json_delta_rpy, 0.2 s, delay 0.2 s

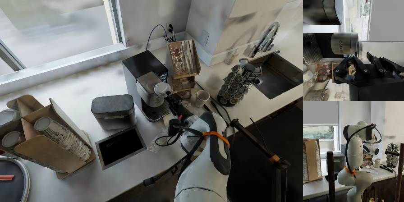R 567 -352 338, 100 3 -5, 5 0 100, 44. Camera 197 -61 958, 51 -27 -82, -47 -89 0

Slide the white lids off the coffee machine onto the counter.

{"arm": {"position": {"x": 0.3, "y": -0.3, "z": 0.1}, "grip": 0.50}}
